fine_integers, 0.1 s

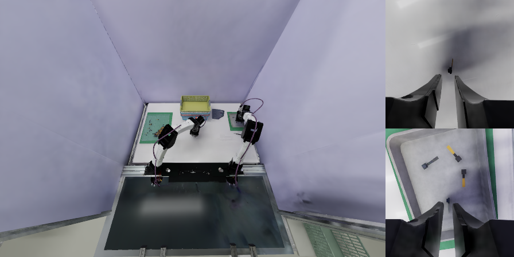R 485 -457 44, 55 -12 -83, -21 -98 0, 16. L 318 -8 28, 23 -7 -97, -31 -95 0, 17. Camera -169 17 954, 52 -1 -85, -1 -100 1
48453,-45715,4370,29307,-3043,8963,1621,31796,-820,2811,30443,-4789,3805,1749

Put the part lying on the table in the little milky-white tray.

47620,-45425,2935,29478,-3077,8583,1737,31450,-480,1466,30597,-4841,3660,1806
